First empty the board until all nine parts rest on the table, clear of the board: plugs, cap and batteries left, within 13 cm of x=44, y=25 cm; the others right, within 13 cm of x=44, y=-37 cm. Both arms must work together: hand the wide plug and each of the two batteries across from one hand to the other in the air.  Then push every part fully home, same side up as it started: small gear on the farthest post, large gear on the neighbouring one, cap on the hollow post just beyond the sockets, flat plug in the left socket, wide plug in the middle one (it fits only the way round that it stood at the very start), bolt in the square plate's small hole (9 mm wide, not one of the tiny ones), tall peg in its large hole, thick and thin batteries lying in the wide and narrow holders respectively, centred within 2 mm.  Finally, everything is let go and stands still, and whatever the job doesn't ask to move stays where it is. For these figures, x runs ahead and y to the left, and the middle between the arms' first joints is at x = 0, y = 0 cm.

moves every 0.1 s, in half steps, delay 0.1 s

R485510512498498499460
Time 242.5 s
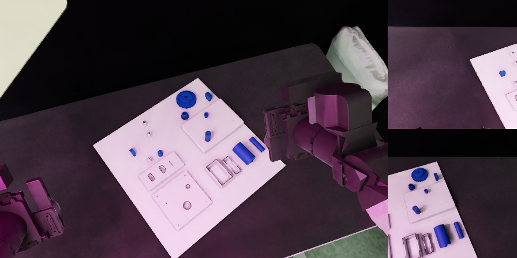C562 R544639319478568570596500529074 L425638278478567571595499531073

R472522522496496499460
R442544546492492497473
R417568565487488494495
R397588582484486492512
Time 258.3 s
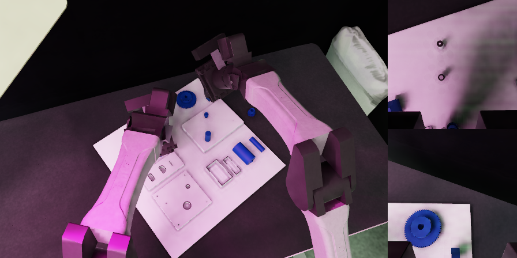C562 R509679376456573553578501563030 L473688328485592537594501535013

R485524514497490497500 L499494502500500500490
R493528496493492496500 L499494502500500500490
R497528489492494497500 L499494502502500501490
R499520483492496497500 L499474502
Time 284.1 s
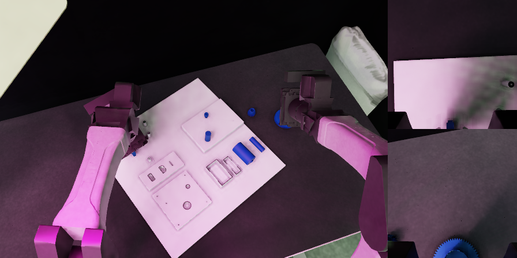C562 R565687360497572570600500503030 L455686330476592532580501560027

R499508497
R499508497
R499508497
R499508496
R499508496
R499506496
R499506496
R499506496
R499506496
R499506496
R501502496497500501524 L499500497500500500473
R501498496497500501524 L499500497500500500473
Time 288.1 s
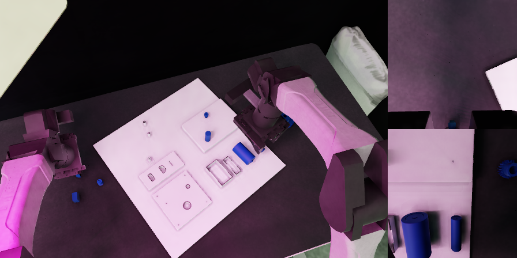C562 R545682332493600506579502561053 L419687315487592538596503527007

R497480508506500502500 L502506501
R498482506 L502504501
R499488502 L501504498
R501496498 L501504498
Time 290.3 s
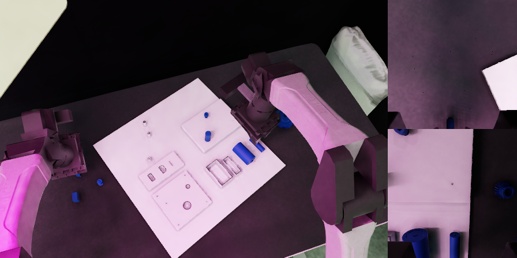C562 R541684337492599508578501562032 L420685314490592538597500525033

R492544512 L592358453544528500500
R494538506 L620382443555536499500
R496536501 L630404459564542498500
R498532499 L625422479571542496500
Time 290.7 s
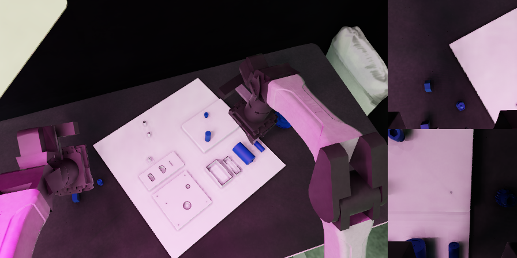C562 R540685339491599511579500562032 L436672301500585553599494510033

R496532499 L620430483573540497500
R497532497495502496500 L617426484573540497500
R497532497495502496500 L620418487575538496500
R499528496495502496500 L613418491573536495500
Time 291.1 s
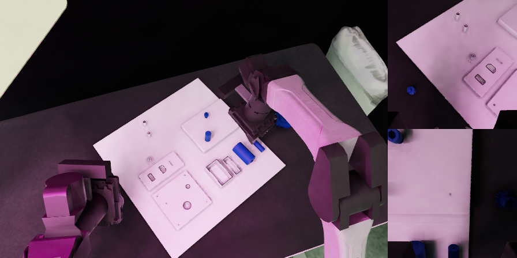C562 R540687339491599510579501562032 L456672290516568571599490487033

R501518498 L605422489571534494500
R502504501 L594430491563528494500
R501498504 L585434491559524492500
R501496503 L573436495553520492500
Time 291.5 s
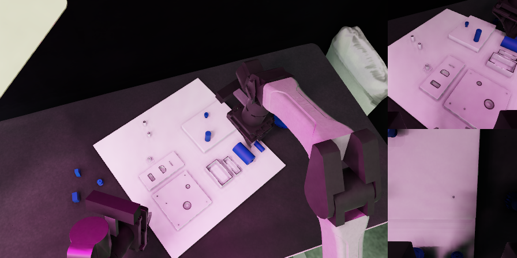C562 R540690338492599508579502561032 L470670285530551581595493469033

R501496503 L565440496549516493500
R501496503 L551450500542512493500
R501496503 L541460503538508494500
L524466510531502496500
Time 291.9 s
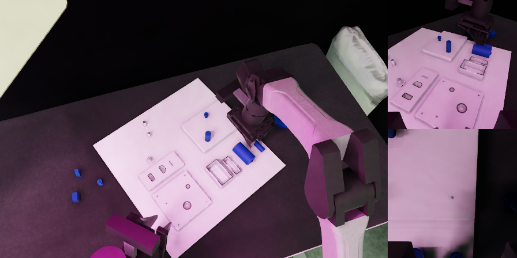C562 R540690338492599508579501561032 L481670280542536583590496456033

L511470516524498497500
L502468520518496497500
L500468519515496499500
L499468515511496497500
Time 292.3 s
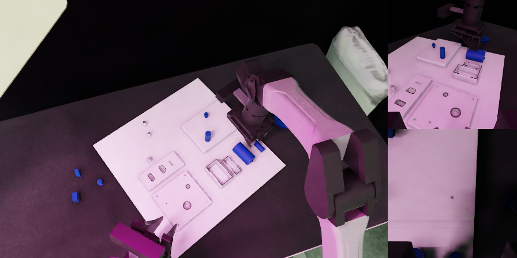C562 R540690339493599508579501561032 L483670280544529585589498454033

L498474512509496499500
L497478509506496500500
L497480509506496500500
L497480509506496500500
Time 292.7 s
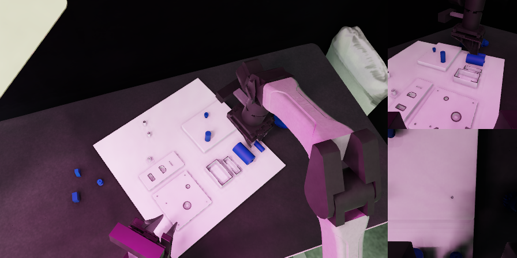C562 R540690339493599508579501561032 L483669281544527585589499454033

L499482508506496500500
L499482508
L502482507
L503484505
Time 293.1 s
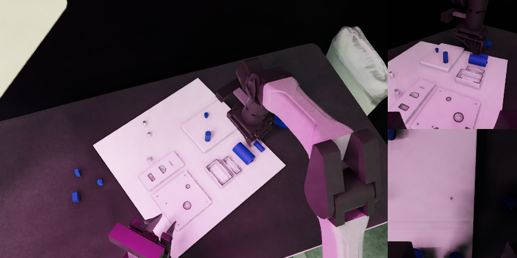C562 R540690339492599509579501561032 L482669281542527586590499456033

L503486505
L503490505
L503494503
hold
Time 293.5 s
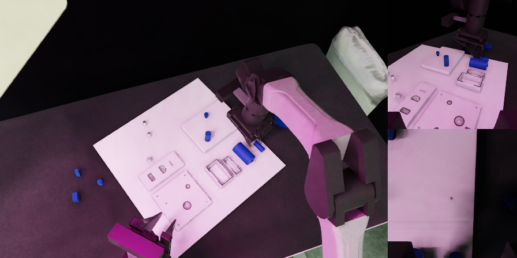C562 R540690339492599509579501561032 L483667282542525587590500456033

hold
hold
hold
R500500500500500500468
R500500500500500500468
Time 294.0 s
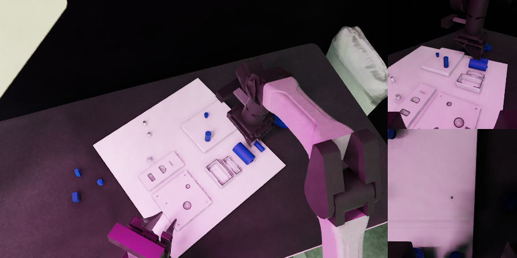C562 R540690339493599508579501561026 L483666282543525587590500456033

R500500500500500500481
R500500500500500500490
R500500500499500502490
R500500500500500500490
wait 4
R498476499
R499452497
